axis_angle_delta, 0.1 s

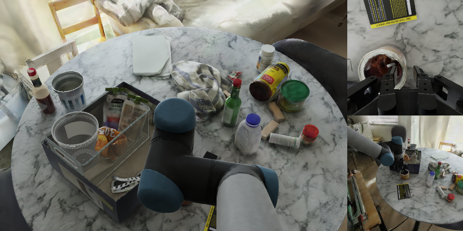R 508 -141 74, 0 0 -100, -64 77 0, 30. Camera 146 -10 806, 62 -22 -76, -33 -94 0

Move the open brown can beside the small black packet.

position: -0.1 0.1 -1.2; rotation: 0.54 0.50 0.68 0.6; gripper: 0.0
